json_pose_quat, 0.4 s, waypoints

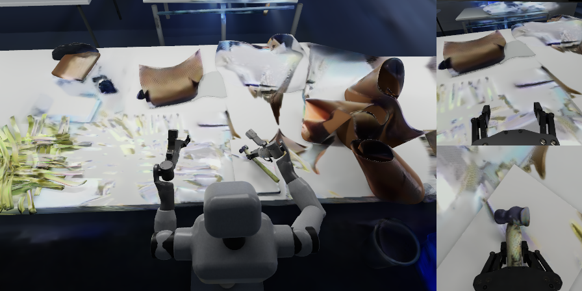R 555 -147 72, 42 35 -84, 64 -77 0, 24. L 572 231 245, 95 -14 -29, -15 -99 0, 72. Camera -177 43 1282, 55 -1 -83, -2 -100 -1
{"right": {"position": [0.555, -0.147, 0.072], "rotation": [0.097, -0.901, -0.325, -0.270], "gripper": 0.024}, "left": {"position": [0.572, 0.231, 0.245], "rotation": [0.043, 0.799, -0.061, 0.596], "gripper": 0.072}}

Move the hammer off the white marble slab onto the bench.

{"right": {"position": [0.556, -0.139, 0.075], "rotation": [0.095, -0.902, -0.321, -0.272], "gripper": 0.000}}
